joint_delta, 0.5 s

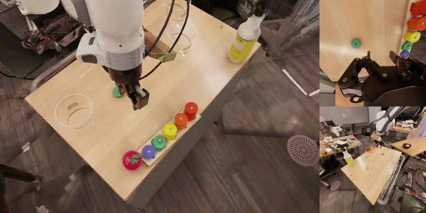R joints 0 29 -9 -104 1 136 89, 649 -106 84, 1 -7 -100, 99 -13 2, 62. Camera 897 -267 601, -30 34 -89, 74 67 1

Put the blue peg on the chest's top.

R505665476800454352505501
